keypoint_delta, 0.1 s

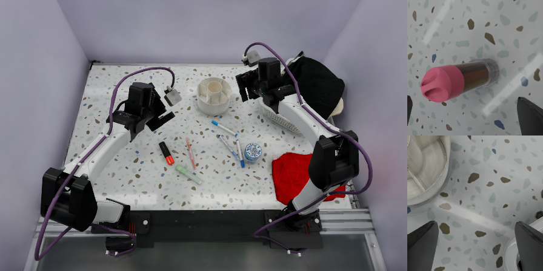R 194 762 618, -25 59 77, 90 -15 40, 66. L -172 771 522, 21 64 74, 58 53 -62, 85. Camera 945, 2 88 47, 100 -3 0

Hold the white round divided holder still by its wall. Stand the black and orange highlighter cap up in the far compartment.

R457530551532419558464442513 L517514466447527466551529476
